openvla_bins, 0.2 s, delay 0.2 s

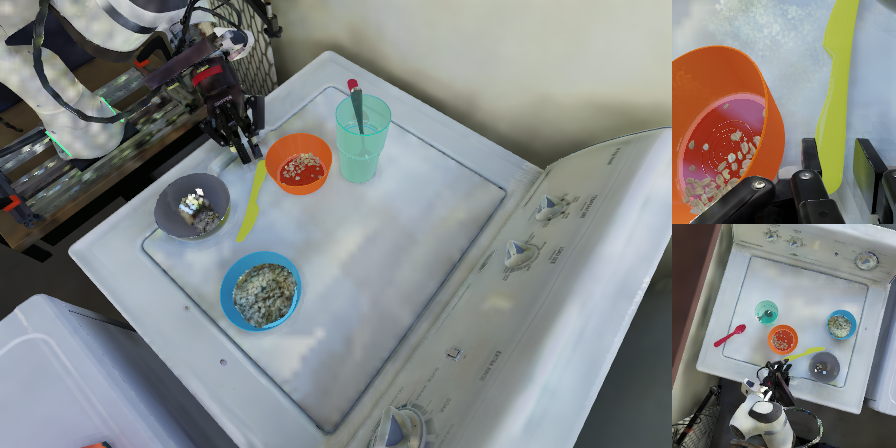R -156 -127 633, 39 90 22, -87 29 39, 25. Camera 544, -1 -45 -89

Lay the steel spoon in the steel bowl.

128 119 121 140 141 141 69
